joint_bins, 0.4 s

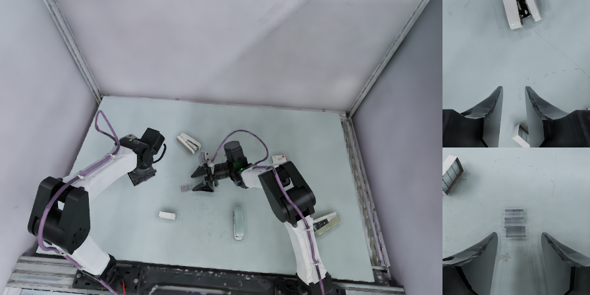R joints 32 134 75 24 -68 -33, 340 83 33, -22 95 -21, 97 23 1, 49. L joints -17 97 67 -53 -28 -55, 310 264 86, 25 40 -88, 67 -73 -14, 24. Camera -84 -28 938, 54 2 -84, 7 -100 2

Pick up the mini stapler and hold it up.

128 128 128 128 128 128 145 133 146 144 132 118 87 69
